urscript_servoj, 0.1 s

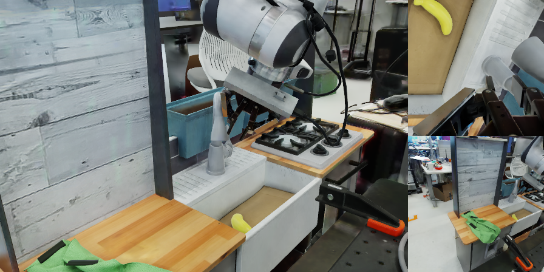R joints -26 56 4 -95 54 172 -11, 658 -306 136, 43 -1 -90, 82 42 39, 25. Camera 177 315 445, 63 -68 -38, -73 -68 0
servoj([-0.4540, 0.9807, 0.0771, -1.6499, 0.9501, 2.9965, -0.1839])
rq_move(181)

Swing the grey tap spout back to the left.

servoj([-0.2988, 0.9582, -0.0498, -1.6522, 0.8855, 2.9091, 0.0142])
rq_move(180)
